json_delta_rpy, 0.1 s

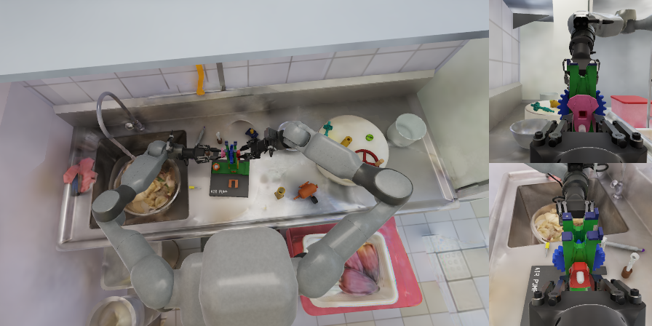R 497 -49 234, 9 71 -70, 99 -13 -1, 32. L 508 37 226, -13 -99 2, -99 13 3, 30. Camera 75 -44 1285, 34 -2 -94, -10 -100 -2

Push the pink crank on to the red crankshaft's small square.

{"right": {"grip": 0.01}, "left": {"position": {"x": -0.3, "y": -1.4, "z": -0.2}, "grip": 0.00}}
